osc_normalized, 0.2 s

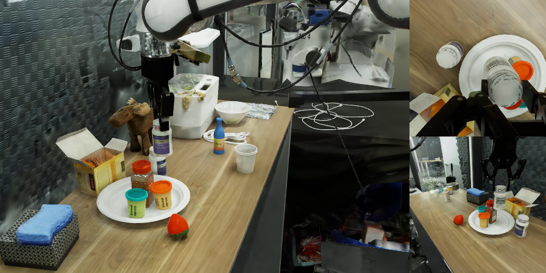R 609 -155 190, -1 -2 -100, -58 81 -1, 40. Camera 286 742 569, 22 -89 -40, -97 -24 0

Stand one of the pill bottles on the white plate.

[-0.004, 0.001, -0.132, 0.009, -0.002, -0.004, 1.00]
